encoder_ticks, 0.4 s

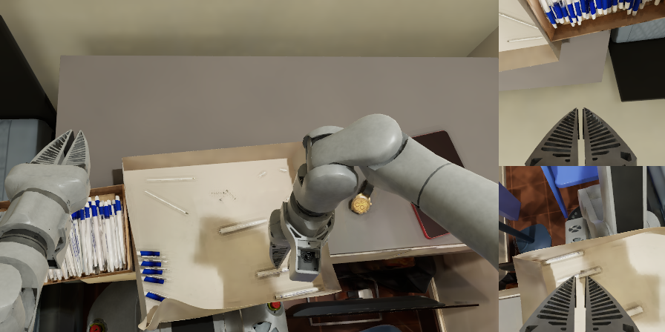R joints 20 -22 -145 -64 16 51 54, 464 -185 67, -24 0 -97, 22 97 -6, 16. L joints 3 66 99 -121 78 -10 -47, 689 172 221, 83 -12 -54, 14 99 0, 8. Camera 372 27 881, 34 -19 -92, -14 -98 15
2272,1803,403,1320,2228,2627,2664,16,2086,2801,3170,677,2935,1935,1510,8

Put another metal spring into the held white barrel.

2287,1824,372,1278,2381,2430,2758,16,2086,2801,3170,677,2935,1935,1510,7
